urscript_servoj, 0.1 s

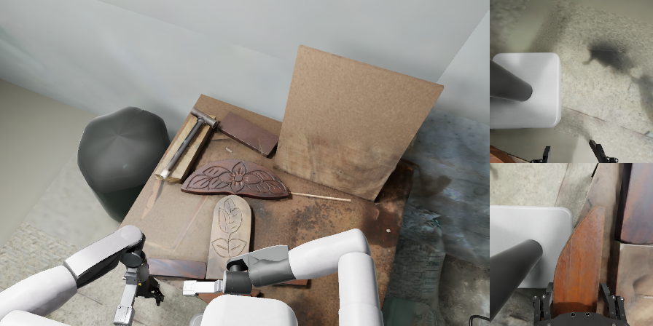R joints 74 6 -116 -101 91 56 -21, 217 75 25, 0 12 -99, 100 0 0, 70. L joints -103 77 135 -116 15 -53 -70, 176 316 112, -37 1 -93, 1 100 0, 70. Camera 27 33 1292, 48 0 -88, 5 -100 2
servoj([1.2884, 0.1117, -2.0320, -1.7622, 1.5820, 0.9840, -0.3750]) # right
rq_move(2) # right
servoj([-1.8007, 1.3465, 2.3594, -2.0308, 0.2628, -0.9256, -1.2187]) # left
rq_move(0) # left

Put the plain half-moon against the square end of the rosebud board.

servoj([1.2848, 0.1103, -2.0337, -1.7664, 1.5865, 0.9834, -0.3854]) # right
rq_move(0) # right
